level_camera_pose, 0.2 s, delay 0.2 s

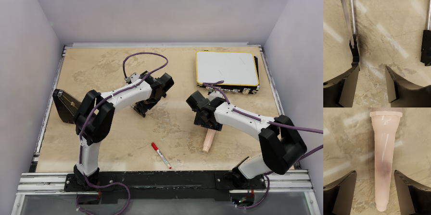R 208 900 410, 29 86 42, 93 -15 -34, 64. L -75 893 505, -35 84 41, 70 -5 71, 46. Camera 959, 0 88 48, 100 0 0
R552725352529586542593485466064 L481723376465584541570495571046

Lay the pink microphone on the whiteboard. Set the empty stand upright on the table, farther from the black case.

R555724352535583543591480465064 L475725371456582536569505573046
